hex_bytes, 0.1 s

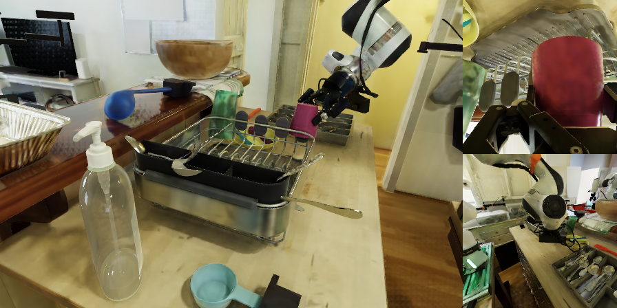R 211 248 736, -69 58 -42, 49 -5 -87, 65. Camera 389, 1 44 90, 100 -3 0

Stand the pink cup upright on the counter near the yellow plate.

7E07E977680088985BB41
